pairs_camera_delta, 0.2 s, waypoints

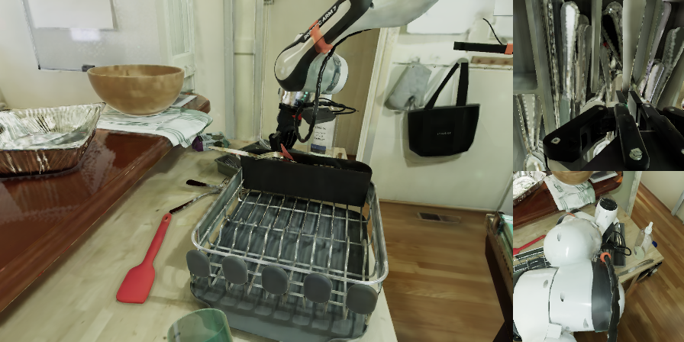R 67 -34 922, -21 89 40, -60 21 -77, 8. Camera 454, 3 -89 -45

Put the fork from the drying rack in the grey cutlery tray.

position x=+0 y=+0 z=+0 grip=+15
